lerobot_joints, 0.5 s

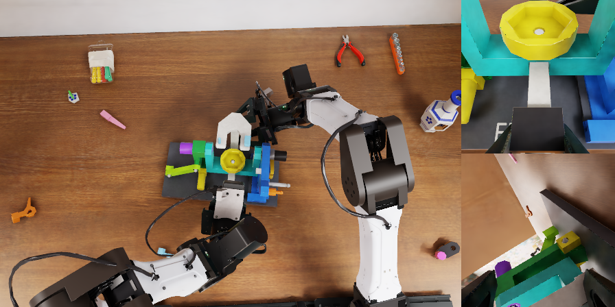R joints 13 134 91 -33 -72 39, 412 3 78, -13 95 -29, -39 -32 -86, 63. L joints -61 92 28 17 -42 -35, 257 23 56, 82 -11 -57, -14 -99 0, 30. Camera 33 35 906, 36 -2 -93, -4 -100 1
{"right_j1.pos": 12.6, "right_j2.pos": 134.3, "right_j3.pos": 91.0, "right_j4.pos": -33.4, "right_j5.pos": -72.3, "right_j6.pos": 38.9, "right_grip.pos": 67, "left_j1.pos": -60.9, "left_j2.pos": 91.8, "left_j3.pos": 27.5, "left_j4.pos": 17.3, "left_j5.pos": -41.6, "left_j6.pos": -35.3, "left_grip.pos": 32}

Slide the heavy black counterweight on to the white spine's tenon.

{"right_j1.pos": 12.6, "right_j2.pos": 134.3, "right_j3.pos": 91.1, "right_j4.pos": -33.3, "right_j5.pos": -72.3, "right_j6.pos": 38.9, "right_grip.pos": 68, "left_j1.pos": -60.3, "left_j2.pos": 92.6, "left_j3.pos": 28.1, "left_j4.pos": 17.9, "left_j5.pos": -41.1, "left_j6.pos": -34.5, "left_grip.pos": 17}
